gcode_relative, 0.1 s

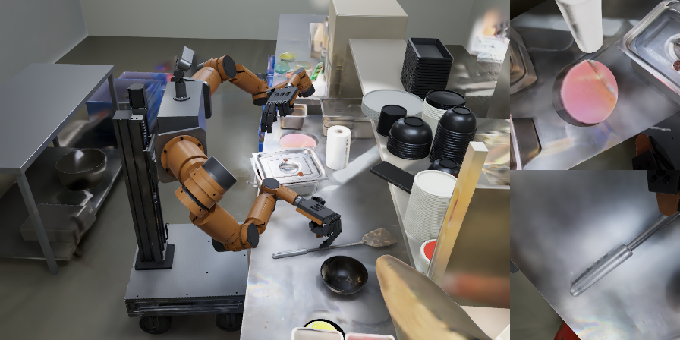R 597 -387 60, -11 -14 -98, -29 95 -10, 36, tips -96 -77 146, -94 -112 148, -71 -130 147, -38 -91 43, -19 -109 35. L 462 288 237, 7 2 -100, 13 -99 -1, 151, tips -94 47 167, -184 208 115, -160 232 111, -37 90 43, -19 109 34. Base. Camera 265 -1718 1324, 4 82 -56, 100 -4 0

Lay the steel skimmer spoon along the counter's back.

T1 G91 G1 X-1.5 Y1.0 Z-6.0 A0.2 B0.2 C-0.1 S35.6
